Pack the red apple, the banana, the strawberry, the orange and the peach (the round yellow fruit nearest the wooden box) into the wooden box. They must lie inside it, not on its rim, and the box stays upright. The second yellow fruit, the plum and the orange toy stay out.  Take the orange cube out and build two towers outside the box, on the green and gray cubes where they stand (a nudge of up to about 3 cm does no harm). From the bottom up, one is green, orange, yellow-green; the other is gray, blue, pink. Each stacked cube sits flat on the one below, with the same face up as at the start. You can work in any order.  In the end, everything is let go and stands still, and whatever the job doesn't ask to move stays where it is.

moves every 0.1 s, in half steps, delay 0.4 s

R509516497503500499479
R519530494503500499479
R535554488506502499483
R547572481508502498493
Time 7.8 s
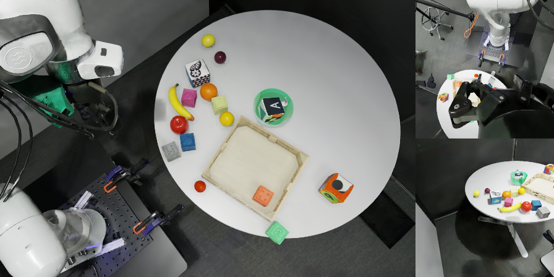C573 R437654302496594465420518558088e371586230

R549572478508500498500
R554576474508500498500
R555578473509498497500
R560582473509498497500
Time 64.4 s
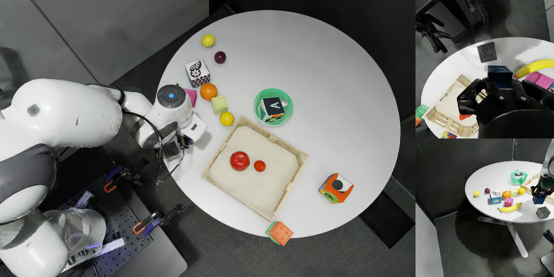C573 R477745327500600501482499598045e422592274

R460514460496478499490
R478510475498484496490
R491510484498488496490
R497510491499490494490
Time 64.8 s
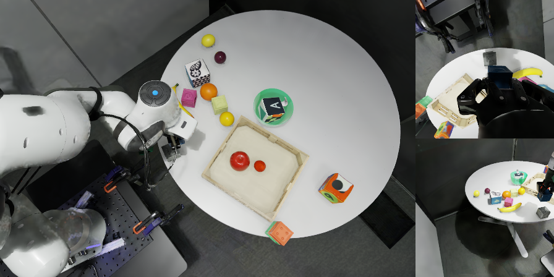C573 R468732322499600501469499595045e410585262

R500510493498492496490
R502512494499492497490
R502512497499494497490
R506514499499494497490
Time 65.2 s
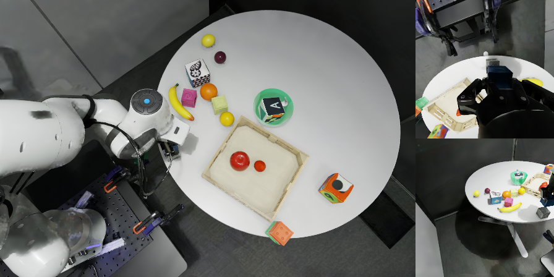C573 R463735318499600500462500593045e409584261

R507516500
R508518503
R508514503
R509508504
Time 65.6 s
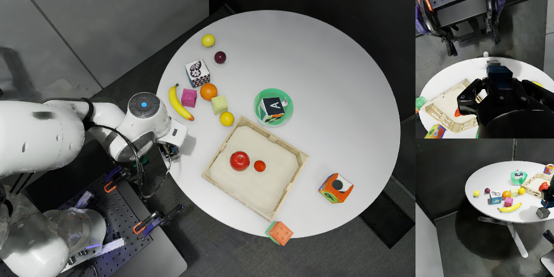C573 R462737317499600500459500591045e409584261

R508504506
R508500506
R510498507
R510498507
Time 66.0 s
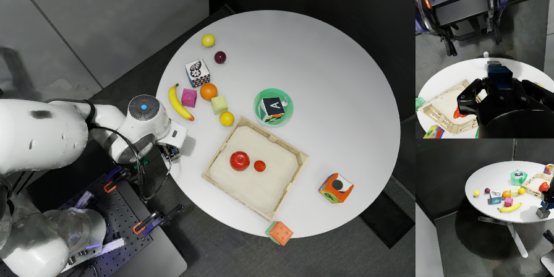C573 R461739316499600500458500591045e411585263

R509498504
R509498504
R508500503
R506500502
R504502498
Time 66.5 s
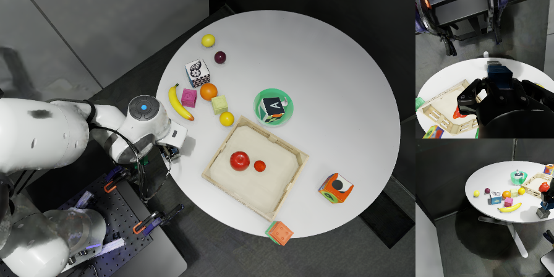C573 R461740316500600500458500591045e411585263

R502502497
hold
hold
hold
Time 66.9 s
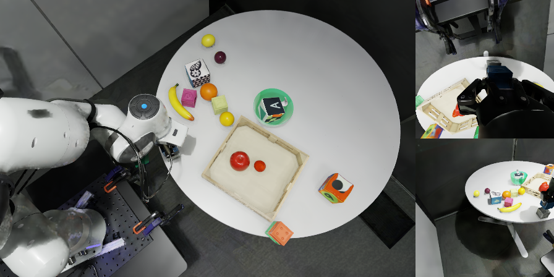C573 R462739317500600500457500590045e411585263

hold
hold
hold
hold
